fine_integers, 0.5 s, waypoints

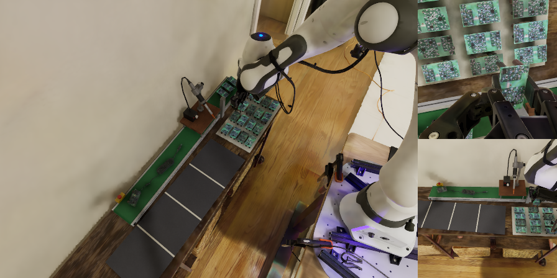R 564 -223 130, 7 13 -99, 16 98 14, 33. Camera 311 430 993, 27 -43 -86, -85 -53 0
56400,-22259,12959,2580,30644,2023,3324

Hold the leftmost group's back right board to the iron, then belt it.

58491,-27824,13820,1505,30765,2105,0
